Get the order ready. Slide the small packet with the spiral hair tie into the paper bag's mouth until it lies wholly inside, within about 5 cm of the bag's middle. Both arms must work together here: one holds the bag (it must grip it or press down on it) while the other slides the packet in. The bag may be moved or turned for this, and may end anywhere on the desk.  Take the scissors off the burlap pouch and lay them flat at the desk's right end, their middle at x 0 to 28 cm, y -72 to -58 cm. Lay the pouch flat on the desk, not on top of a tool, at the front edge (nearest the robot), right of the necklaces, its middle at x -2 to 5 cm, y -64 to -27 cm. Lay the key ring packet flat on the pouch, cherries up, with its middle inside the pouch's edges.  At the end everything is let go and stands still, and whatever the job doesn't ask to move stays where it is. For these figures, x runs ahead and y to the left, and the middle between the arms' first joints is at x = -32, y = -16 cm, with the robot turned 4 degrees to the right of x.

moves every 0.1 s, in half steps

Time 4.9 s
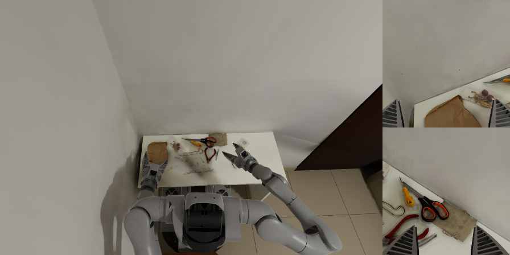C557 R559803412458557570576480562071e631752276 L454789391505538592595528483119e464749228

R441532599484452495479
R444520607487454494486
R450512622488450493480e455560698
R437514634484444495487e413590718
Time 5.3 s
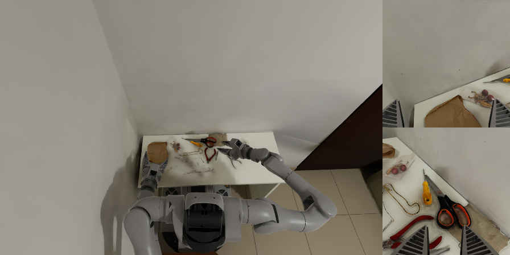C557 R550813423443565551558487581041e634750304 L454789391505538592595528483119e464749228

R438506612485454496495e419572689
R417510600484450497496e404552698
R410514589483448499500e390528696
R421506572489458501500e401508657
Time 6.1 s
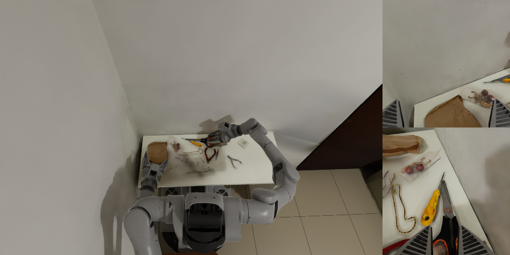C557 R533822439431571515522501597034e611759343 L454789391505538592595528483119e464749228

hold
hold
R496504502
R493508502
R492508504
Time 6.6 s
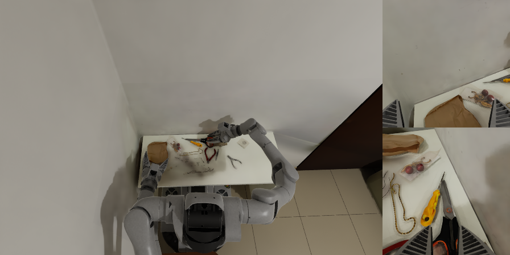C557 R532823439431571515522501598034e610760344 L454789391505538592595528483119e464749228

R495506503
R495506506
R495508506
R492508507e502494504
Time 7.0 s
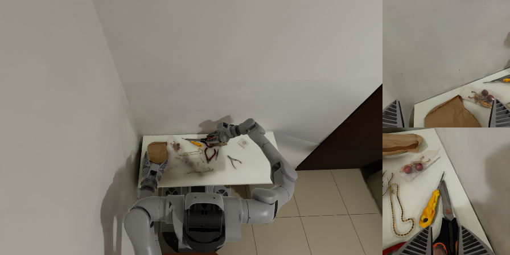C557 R530825440431571514522501598034e609760344 L454789391505538592595528483119e464749228

R495504506e506492502
R500498510503502500500
R497504507
R493508502
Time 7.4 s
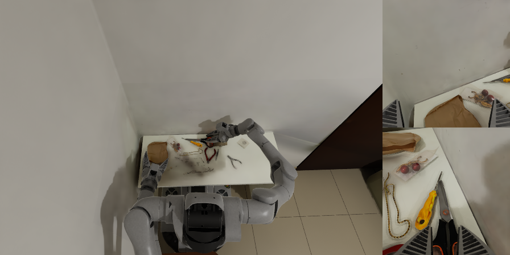C557 R529825441431571516522500598034e609759345 L454789391505538592595528483119e464749228

R494508501
R495506503
R493508505
R492508507
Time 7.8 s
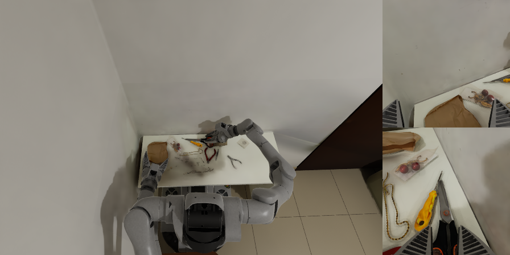C557 R528826441431571515522500597034e608760346 L454789391505538592595528483119e464749228

R495506506
R495506506500502500500
R493508505
R493510502
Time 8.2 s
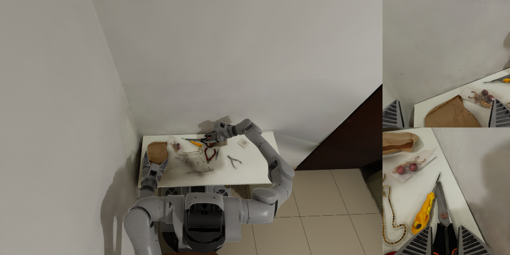C557 R527827442431571516523500597034e607760346 L454789391505538592595528483119e464749228

R496510502
R496510502
R495510503
R492508504
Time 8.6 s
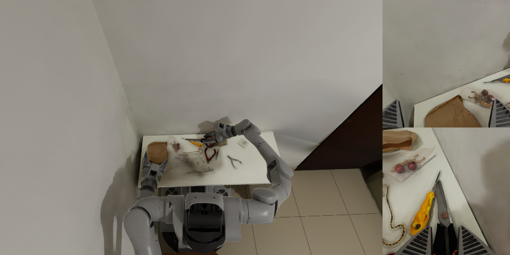C557 R526829443431571516523501597034e606761347 L454789391505538592595528483119e464749228

R495506503
R495506503
R493508505
R492508504
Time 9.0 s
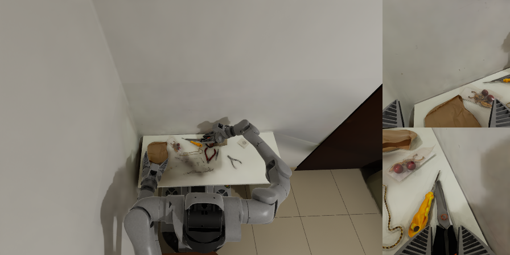C557 R525830443431571516523501597034e604761347 L454789391505538592595528483119e464749228

R493504502
R493506502
R493508502
R493508502
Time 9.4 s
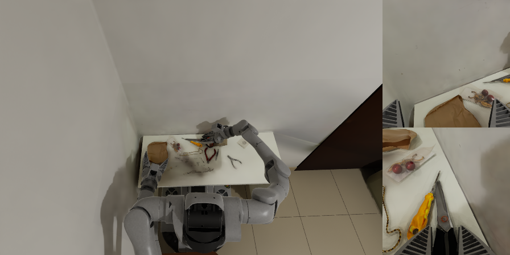C557 R523831443431571516523501597034e603762347 L454789391505538592595528483119e464749228

R496508502
R497508503
R499508502
R499506502
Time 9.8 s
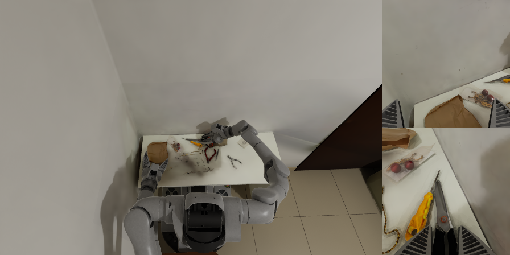C557 R522833444431571516523501597034e602762348 L454789391505538592595528483119e464749228

R499508502
R499508502
R500508500
R500508500
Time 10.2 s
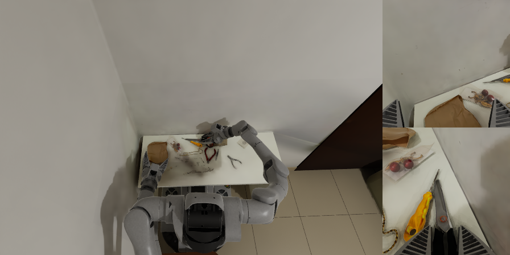C557 R522834444431571516523500597034e602762348 L454789391505538592595528483119e464749228

R500510500
R498510499
R500500500
hold
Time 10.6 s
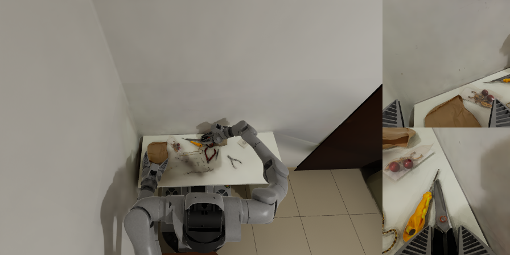C557 R522834444431571516523500597034e601762348 L454789391505538592595528483119e464749228

hold
hold
R503500500500500500484
R500498500500500500484
R500498500500500500489
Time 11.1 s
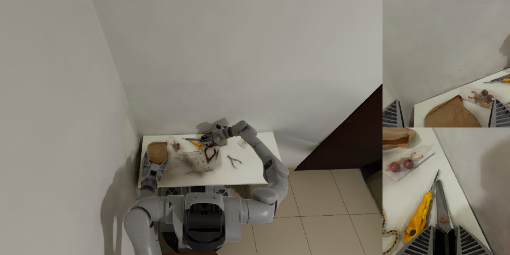C557 R522834444431571516523500597029e602762348 L454789391505538592595528483119e464749228

R500498500500500500490
R502498501500500500490
hold
R506476499
R510454498
R518438500
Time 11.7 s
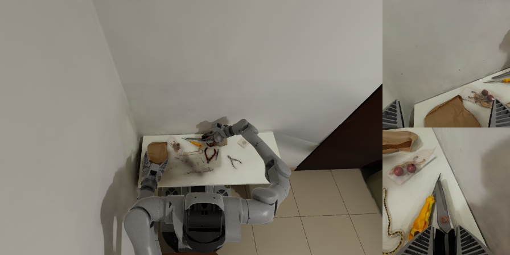C557 R523830443431571516522500597029e603761348 L454789391505538592595528483119e464749228

R528436500502504501490
R566456495500518500490
R600478488500532500490
R624504477498538499490
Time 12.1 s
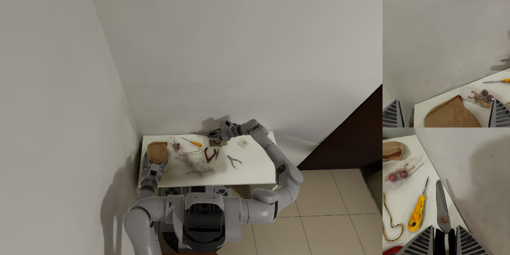C557 R537818444434570528537499593029e616758339 L454789391505538592595528483119e464749228

R632514471496538499490
R637516467496538499490
R636514469497538497490
R634518465495538496490e546478408
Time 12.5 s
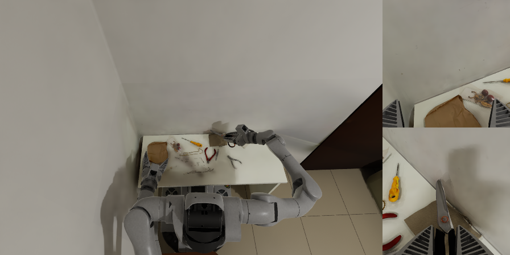C557 R561817441442569543559499581029e629754322 L454789391505538592595528483119e464749228

R631518465494538498490e535478412
R625530457493536499490
R628528460493536499490
R627520464496536499490
